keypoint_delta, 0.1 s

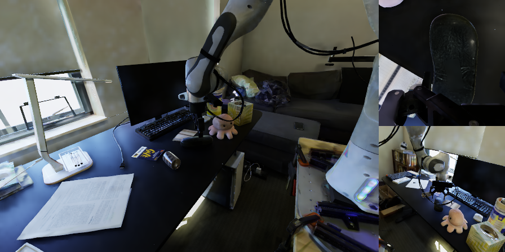R 28 371 685, 2 100 0, 16 0 -99, 88. Camera 453, -2 43 90, 100 5 0

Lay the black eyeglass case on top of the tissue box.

R493500506495500500498501500
